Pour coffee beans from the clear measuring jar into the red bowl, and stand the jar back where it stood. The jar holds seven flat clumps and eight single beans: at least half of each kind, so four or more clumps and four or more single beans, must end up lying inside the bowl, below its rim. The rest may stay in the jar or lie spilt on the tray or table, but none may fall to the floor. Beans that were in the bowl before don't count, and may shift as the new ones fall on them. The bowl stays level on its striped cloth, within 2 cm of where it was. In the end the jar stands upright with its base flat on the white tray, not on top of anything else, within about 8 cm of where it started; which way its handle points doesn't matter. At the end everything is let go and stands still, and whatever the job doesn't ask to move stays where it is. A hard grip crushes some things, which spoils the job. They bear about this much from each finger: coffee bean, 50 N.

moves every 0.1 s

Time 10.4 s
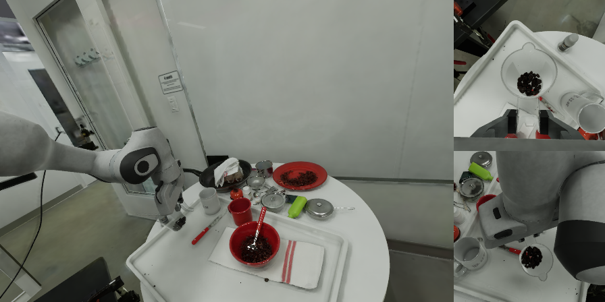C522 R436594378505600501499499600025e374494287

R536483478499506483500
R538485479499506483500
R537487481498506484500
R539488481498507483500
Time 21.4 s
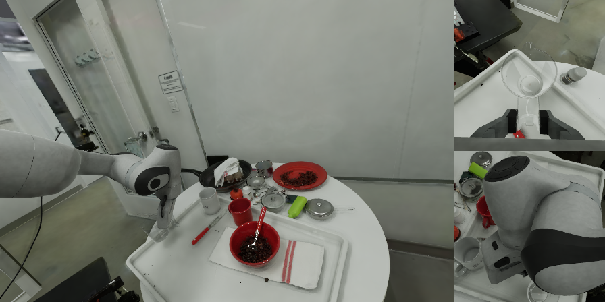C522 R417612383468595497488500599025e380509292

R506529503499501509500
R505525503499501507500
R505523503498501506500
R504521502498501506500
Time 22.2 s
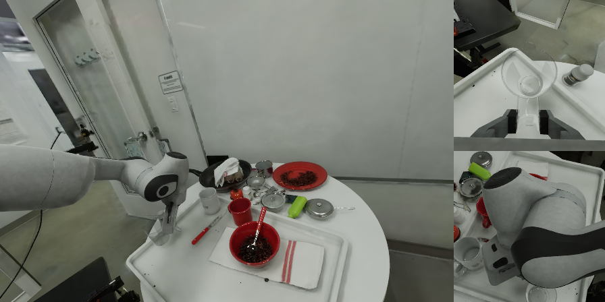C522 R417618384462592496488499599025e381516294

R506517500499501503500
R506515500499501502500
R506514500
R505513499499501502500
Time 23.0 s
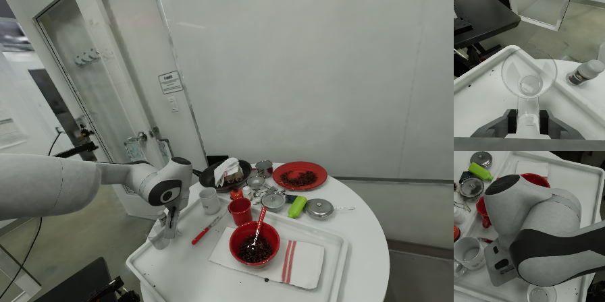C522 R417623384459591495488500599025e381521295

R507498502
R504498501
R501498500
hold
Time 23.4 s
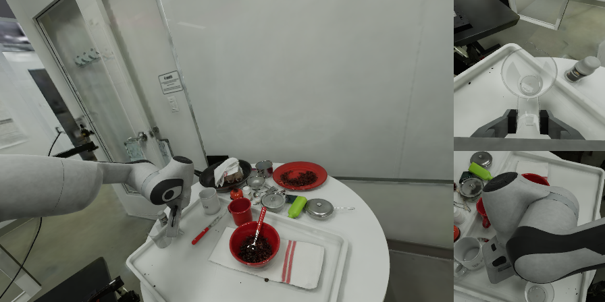C522 R419622384460591495489500599025e381522296

R500499499
R500499498
R500499498
R500499498
R500499498
R500499498
R500499498
R500499498
R500499498500500500518
R500499498500500500518
R500498498500500500514
R499498499
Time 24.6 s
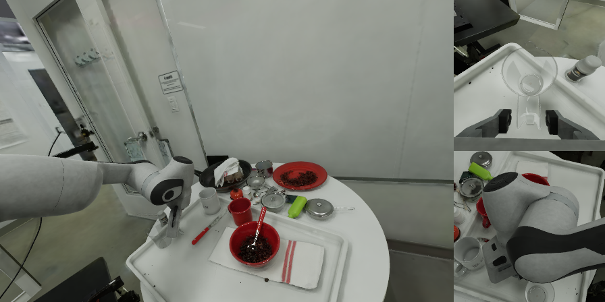C522 R419623384460591495489501599043e381522296

R499498500
R499498500
R499498500
R498498499
R498491499500500500537
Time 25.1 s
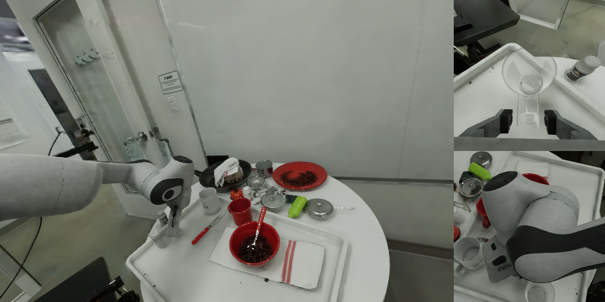C522 R419622384460592495489501599041e381522296

R499484499500500501537
R499466499500501501523
R500449499
R499449499
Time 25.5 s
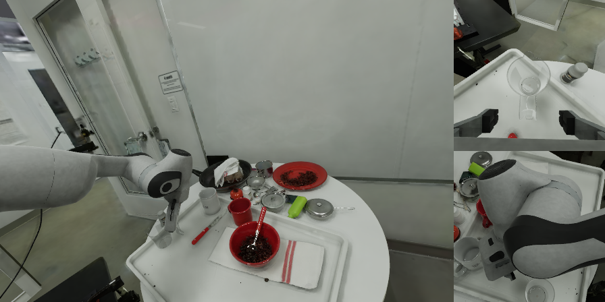C522 R420614385460592496489500599078e381517295

R498455498
R497473497
R495490497
R495500498
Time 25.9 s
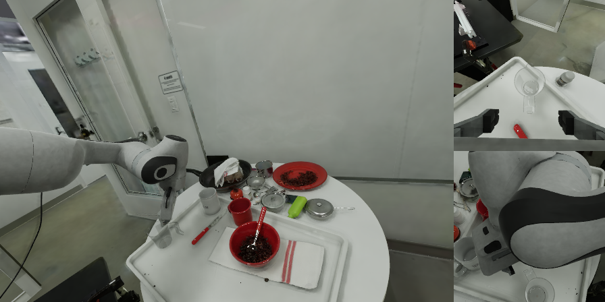C522 R420604384461592495488500599077e380511293

R495504499
R496503500
R498502501
R498501501
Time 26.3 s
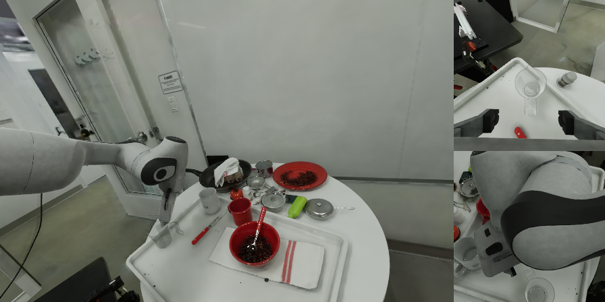C522 R419604384460591495489501599077e380511293

R499501502
R500501502
R500502502
R500502501
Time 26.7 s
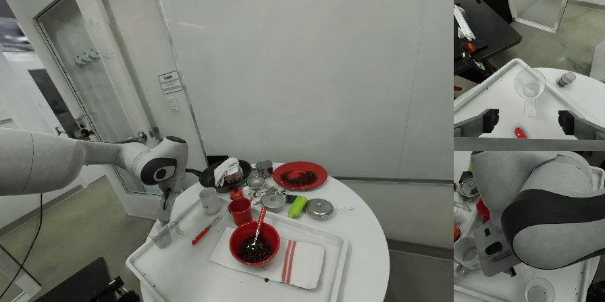C522 R419604384460591495490501599077e380511293

R500502501
R500502501
R501502501
hold
hold
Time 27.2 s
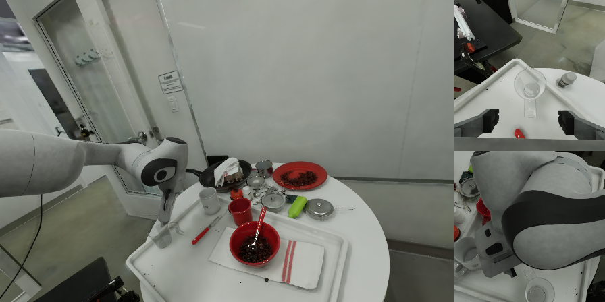C522 R419605384459591495490501599077e380511293

R502500501
R502499502
R501499502
R501500502
R502500501
R502500501
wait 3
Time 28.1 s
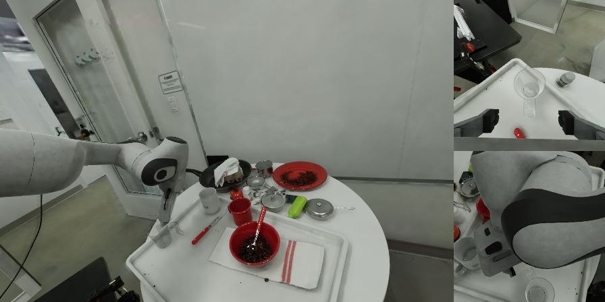C522 R419604384459591496490500599077e380511293

hold
hold
hold
hold
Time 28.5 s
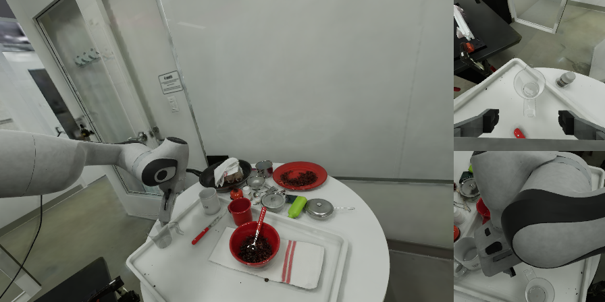C522 R419605384459591496490500600077e380511293

done
